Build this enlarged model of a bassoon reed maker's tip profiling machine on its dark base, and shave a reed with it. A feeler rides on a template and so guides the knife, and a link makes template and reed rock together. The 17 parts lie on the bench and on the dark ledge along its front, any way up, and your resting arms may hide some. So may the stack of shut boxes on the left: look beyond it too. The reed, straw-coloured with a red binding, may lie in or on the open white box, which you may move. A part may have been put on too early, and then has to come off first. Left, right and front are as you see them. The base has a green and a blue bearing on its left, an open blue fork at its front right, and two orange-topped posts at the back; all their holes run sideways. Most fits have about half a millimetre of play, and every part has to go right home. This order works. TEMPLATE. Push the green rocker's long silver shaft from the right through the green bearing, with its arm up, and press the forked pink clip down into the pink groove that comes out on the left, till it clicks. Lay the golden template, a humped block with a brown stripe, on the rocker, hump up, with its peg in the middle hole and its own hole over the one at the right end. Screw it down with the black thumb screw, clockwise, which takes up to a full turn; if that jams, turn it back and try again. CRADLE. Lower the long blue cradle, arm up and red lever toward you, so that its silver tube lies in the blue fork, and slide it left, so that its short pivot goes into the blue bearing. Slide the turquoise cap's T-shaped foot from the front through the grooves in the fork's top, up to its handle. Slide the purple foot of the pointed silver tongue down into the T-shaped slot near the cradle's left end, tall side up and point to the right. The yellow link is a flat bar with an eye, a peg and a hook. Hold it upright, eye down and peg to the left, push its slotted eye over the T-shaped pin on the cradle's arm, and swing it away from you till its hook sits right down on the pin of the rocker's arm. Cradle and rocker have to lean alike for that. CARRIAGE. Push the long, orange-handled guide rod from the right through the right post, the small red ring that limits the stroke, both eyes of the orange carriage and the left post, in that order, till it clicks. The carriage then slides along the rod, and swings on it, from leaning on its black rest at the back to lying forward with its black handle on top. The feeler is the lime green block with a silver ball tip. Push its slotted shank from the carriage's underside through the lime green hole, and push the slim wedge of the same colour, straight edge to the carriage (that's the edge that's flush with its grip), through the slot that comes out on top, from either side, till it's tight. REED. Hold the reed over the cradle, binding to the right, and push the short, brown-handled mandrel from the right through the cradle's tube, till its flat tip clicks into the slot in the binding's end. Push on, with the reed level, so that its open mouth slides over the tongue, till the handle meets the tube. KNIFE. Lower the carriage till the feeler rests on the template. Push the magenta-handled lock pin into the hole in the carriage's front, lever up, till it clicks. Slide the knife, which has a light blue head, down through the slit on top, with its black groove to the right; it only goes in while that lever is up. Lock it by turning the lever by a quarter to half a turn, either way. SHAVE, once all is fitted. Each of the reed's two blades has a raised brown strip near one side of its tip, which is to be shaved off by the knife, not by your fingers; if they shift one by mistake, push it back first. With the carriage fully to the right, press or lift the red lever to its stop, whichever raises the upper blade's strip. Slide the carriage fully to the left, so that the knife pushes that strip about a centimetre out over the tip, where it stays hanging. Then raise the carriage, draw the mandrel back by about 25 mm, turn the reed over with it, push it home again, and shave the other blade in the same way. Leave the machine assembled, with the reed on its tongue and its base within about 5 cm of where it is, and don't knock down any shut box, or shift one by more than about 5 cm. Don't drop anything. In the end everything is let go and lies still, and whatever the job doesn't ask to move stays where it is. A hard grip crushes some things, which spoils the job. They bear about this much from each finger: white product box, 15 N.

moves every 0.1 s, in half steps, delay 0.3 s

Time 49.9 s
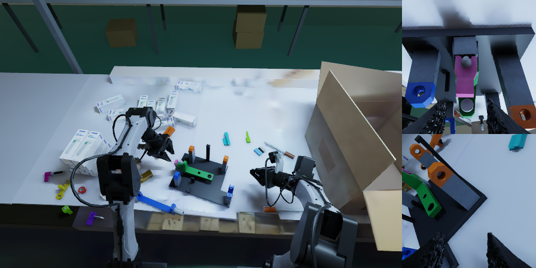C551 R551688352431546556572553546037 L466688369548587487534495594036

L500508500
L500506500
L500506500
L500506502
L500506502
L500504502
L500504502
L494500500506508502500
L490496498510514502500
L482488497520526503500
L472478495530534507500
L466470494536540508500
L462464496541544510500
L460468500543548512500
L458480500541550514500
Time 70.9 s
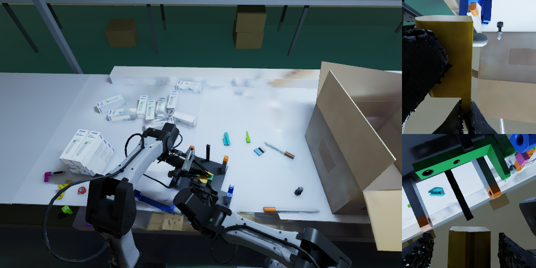C551 R496677337498550587412457522055 L503666338587541473527506596006

R502498500502502500464
R504500500500502498471
R504500500500502498471
R504498500500502498471
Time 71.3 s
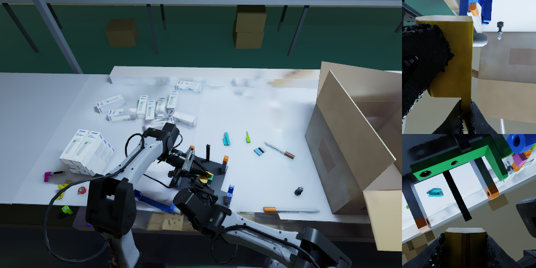C551 R496677337497550587413456522030 L504666338587541473527506596006

R504498500
R504500500
R504498500
R504500500
R504500498
R504500500
R504500500
R504498500
R504500500
R504500500
R504498500
hold
L502502500500500500514
L500502500500500500512
L500502500500500500509
R490492502502498506490
R486490505504498508490
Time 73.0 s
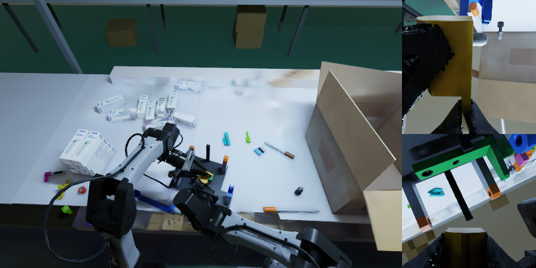C551 R497678336499550586412458523030 L504666337587542473527506596012

R486490505504498508490
R488492505504498508490 L496498502
R488492505502498508490 L490496502
R490494502502498506490 L484494505
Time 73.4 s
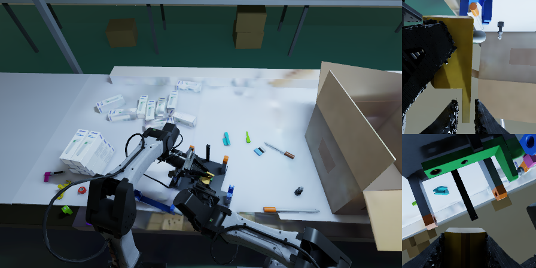C551 R498678336501551586411461524030 L504666337587542473527506596017

R494498500 L480492505
R494500500 L474490507
L472492507
L470494505
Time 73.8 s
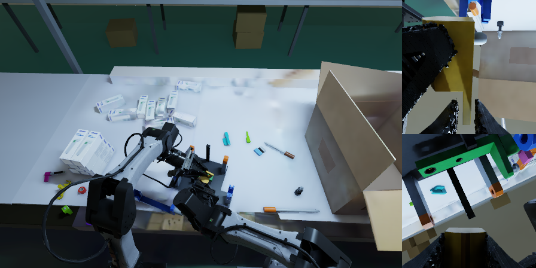C551 R497677337499549587412458523030 L503665338587542473527504596017

R500504498 L472496503494498500500
R500504498 L476498499
R500504498 L478496499496498500500
R500504498 L480494501
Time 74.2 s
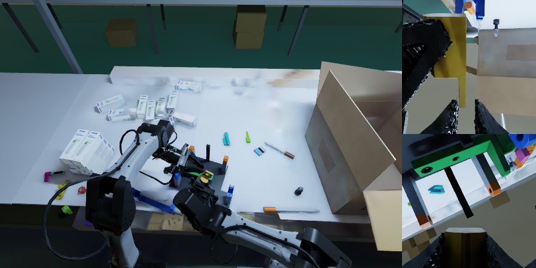C551 R497677337499549587413457523030 L499662340587542475527503596017

R500504498 L480494503
R500504498 L480494503496498500500
L486500501
L490504498494498502500
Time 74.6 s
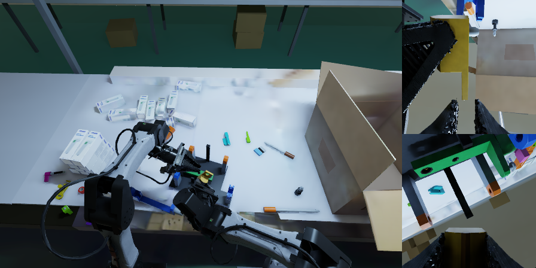C551 R496677337498549587413456523030 L496661340588541476525503597017

L494504498494500502500
L496504498
L496504498
L496504498
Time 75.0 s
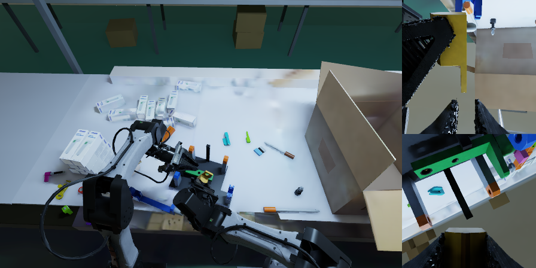C551 R496677337498549587413456523030 L495660341588541477525502597017

L496506498
L496506500
L496504500
hold
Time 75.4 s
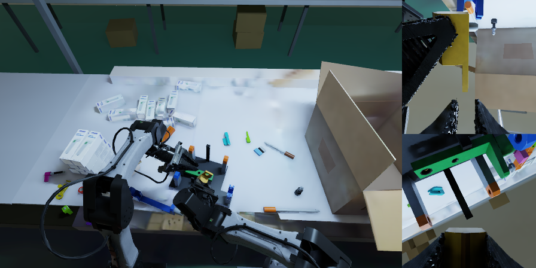C551 R496677337498549587413456522030 L495660340588541476525503597017

hold
hold
hold
L492498500510500500500
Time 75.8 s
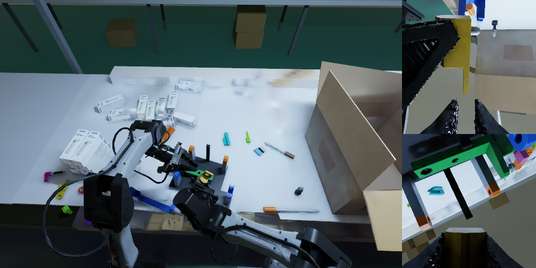C551 R496677337498549587413457522030 L494661340588541476525505597017

L486498499518500499500
L474498497532502500500
L466496494546504502500
L459490490558506503500
L457486490566508503500
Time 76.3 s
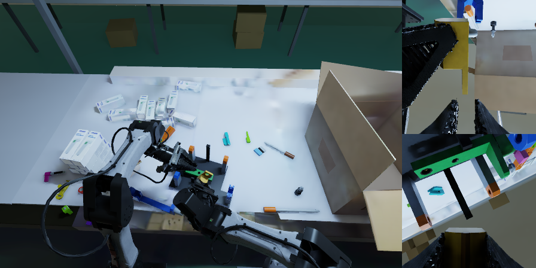C551 R496677337498549587413457522030 L493661341588542477525503597017

R500488502496502504490 L459488490568510505500
R498474506492502508490 L460494492566510507500
R491480514485506521490 L460498494567510509500
R485480525480512537490 L460498496569510511500
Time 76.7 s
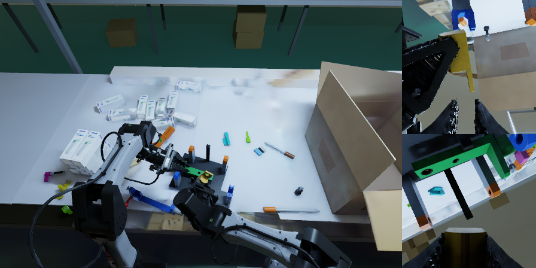C551 R496677337498549587413457522030 L486661340587548485526483595017

R479494529474516545490 L460498498569510513500
R477512527470516548490 L460498500569510515500
R477522523466516548490 L460500500569512517500
R475520523466518550490 L460500502569512519500
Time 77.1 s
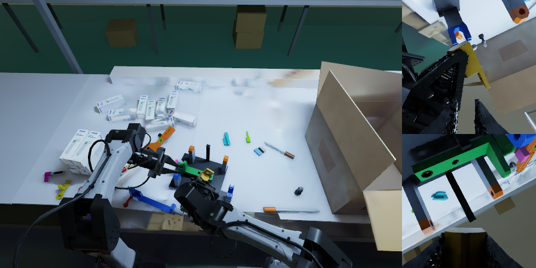C551 R497676339497555583417452528030 L479661338584554496530460587017

R473514523466520550490 L460500502569512521500
R471512523468520552490 L460500502569512521500
R473512521468522552490 L458500504569512523500
R475512519466522550490 L458500506567512525500
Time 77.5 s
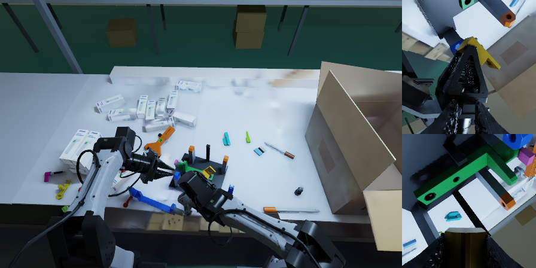C551 R496681343493566574430443544030 L473661337580559507537441572017

R473508519466522550490 L458498506567512529500
R473506521466524550490 L460498506568512531500
R475504519466524550490 L460498506568512533500
R475504519464524548490 L458498508566512533500
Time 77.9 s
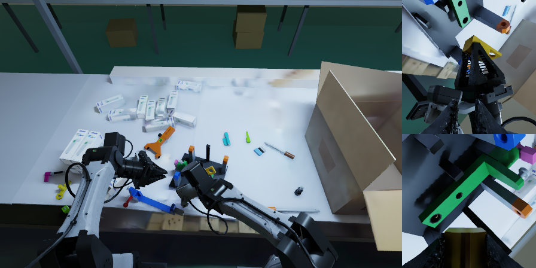C551 R496685346487575565448439560030 L466661335575563519546430554017

R477502519464526548490 L456498510564510535500
R475500519464526548490 L456498510564510537500
R477500517464526548490 L456498510564510541500
R477498517464526548490 L456496510564510543500
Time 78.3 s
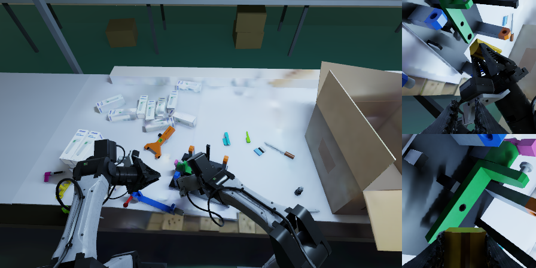C551 R496688350479581555469441575030 L460662334567567532557426535017

R479496517464526546490 L455494512562510545500
R479492519462526546490 L455494512560510545500
R479490519462526546490 L455494512558510547500
R481490519462526546490 L455494512556510549500
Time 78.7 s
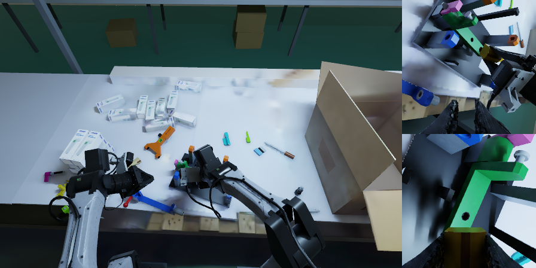C551 R496691353471584545491450586030 L454663332558568545570430516017

R483490517462526546490 L455492512555508551500
R483490517460526546490 L455490514555508551500
R483488517462526544490 L459488514548506548500
R483486517464524542490 L463486516544506542500
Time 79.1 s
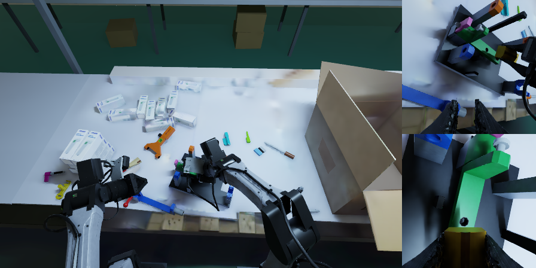C551 R496692356462585537512465593030 L449664330547568556582443500017

R483494511472518535490 L473484519536504532500
R480498507479510527490 L481484521529502523500
R480502505485506521490 L487484521523502517500
R480502505491502516490 L489484521521500513500
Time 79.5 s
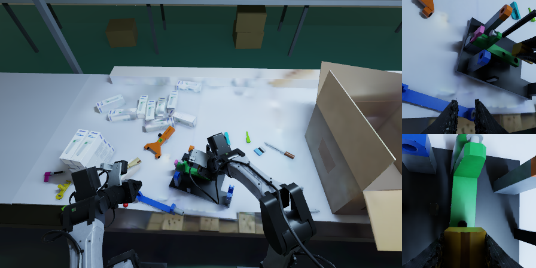C551 R497693358453583530529483594030 L444665328537567564590458491017

R482502509495502514490 L491484518521500511500
R484500509497500514490 L491484518521500511500
R486502509497500512490 L493482518518500509500
R488504507496500510490 L493482518516500507500
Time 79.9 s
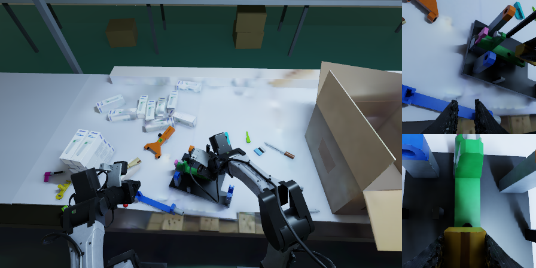C551 R497695358449582526534491594030 L443665329535567566592462489017

R488506505494500510490 L495486516512500505500
R488506505494500510490 L496492510508500504500
R488506505496500510490 L498494504
R488506505496500510490
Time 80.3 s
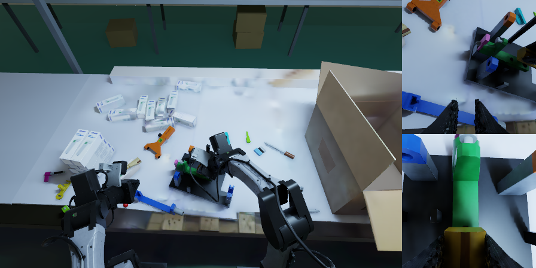C551 R497695359448581527534491594030 L442664330533564570593466487017

R488506503496500510490
R488508503494500508490
R490508502494500508490
R490508502494500508490
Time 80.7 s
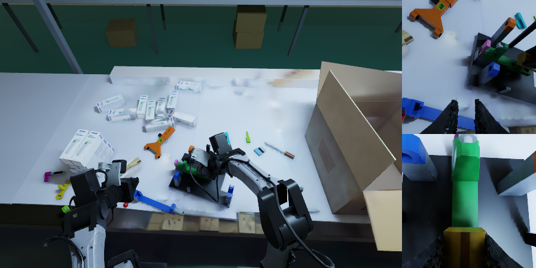C551 R496696359448581527534491594030 L442663331532562572594468486017

R490504502496500510490
R490504502496500510490
R488504503496500510490
R488502503496500508490
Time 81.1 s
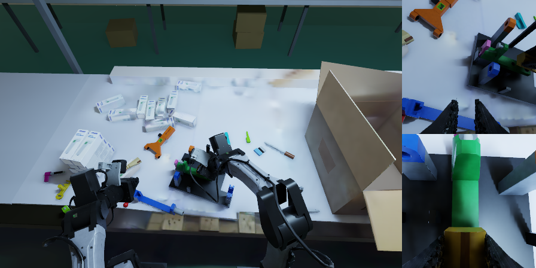C551 R496696359448581527534491594030 L442663331532562572594468486017

R490502502496500508490
R494500500496500506490
R496498502
R498496502
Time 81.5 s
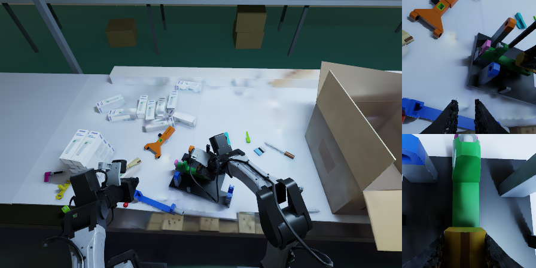C551 R496697359447580526534493594030 L442663331532562572594468486017

hold
hold
hold
hold
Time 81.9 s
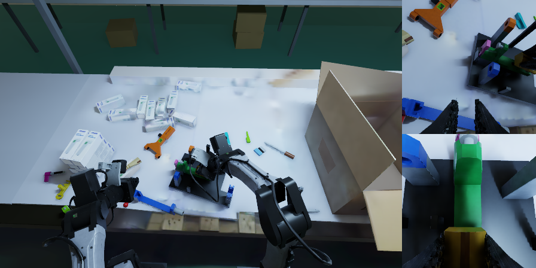C551 R495697359445580525535495594030 L442663331532562572594468486017

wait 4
R500494502500500494490
R500490504498500492490
R502490504495500488490
R506494500493500484490
R510506494491500482490
R513512489493500484490
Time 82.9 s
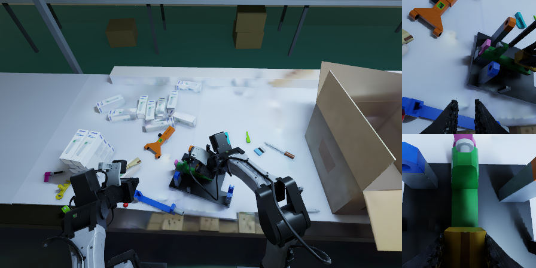C551 R494695360444579525535495594030 L442663331532562572594468486017

R513518487493500486490
R511520487495498488490
R508518490497498488490
R508518492500498490490
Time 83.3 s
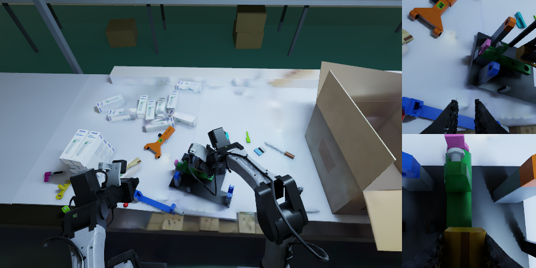C551 R495694362447581524535496593030 L442663331532562571594468486017

R508516494500498490490
R508518494500498490490
R506518492500498490490
R506516492500498490490
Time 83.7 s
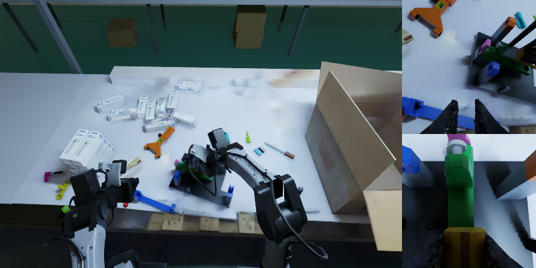C551 R495695361448582522535497593030 L442663331532562572594468486017

R506512494502498492490
R506512492502498492490
R506512492502498492490
R506512492502498492490
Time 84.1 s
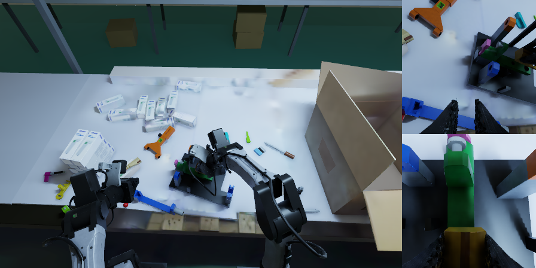C551 R495696361448582522535497593030 L442663331532562572594468486017

R506512492500498492490
R504512492500498494490
R504510490
R504508492
R502504494
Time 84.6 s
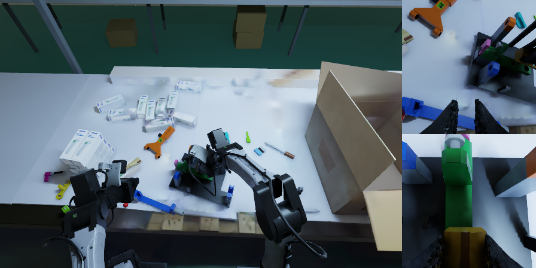C551 R496696361450583523535495594030 L442663331532562571594468486017

hold
hold
R498490494
R496480492498498502490
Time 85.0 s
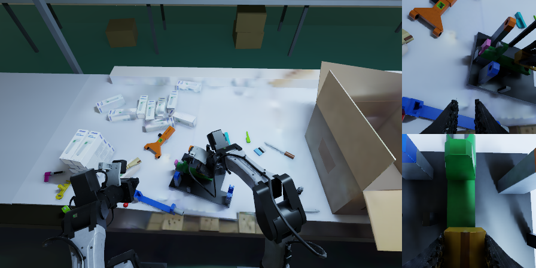C551 R496697361451584522534495594030 L442663331532562572594468486017

R496484492
R498484496
R496484500
R496486502
R496488502
R496490502
